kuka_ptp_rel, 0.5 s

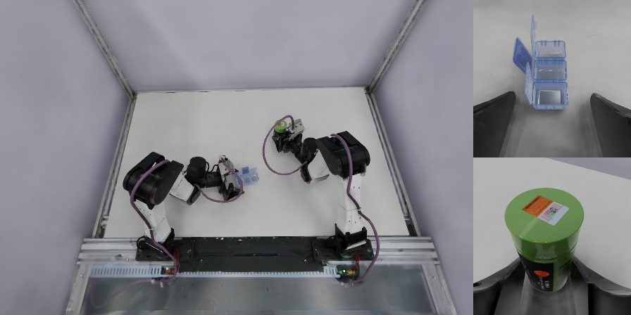R joints 16 127 42 82 -14 -2, 464 -125 37, 86 51 -7, 51 -86 0, 49. L joints -26 107 22 60 47 16, 258 47 22, 24 -93 -29, -97 -26 4, 86. Camera -169 19 955, 50 4 -87, 0 -100 -4

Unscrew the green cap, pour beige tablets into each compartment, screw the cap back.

R: PTP_REL {A1 0.63, A2 -6.11, A3 -1.13, A4 -4.88, A5 0.81, A6 -1.13}
R: GRIP(6.5)
L: PTP_REL {A1 3.95, A2 -18.17, A3 3.84, A4 -26.76, A5 1.23, A6 -2.30}
L: GRIP(86.6)
